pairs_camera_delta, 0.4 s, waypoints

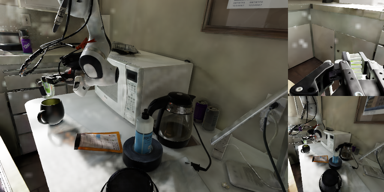R -453 -83 770, -98 2 18, 16 -36 92, 24. Camera 473, 8 -92 -38

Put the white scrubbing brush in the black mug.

position x=+2 y=+17 z=+6 rotation rx=+0.1 ry=+0.1 rz=-0.4 grip=-24
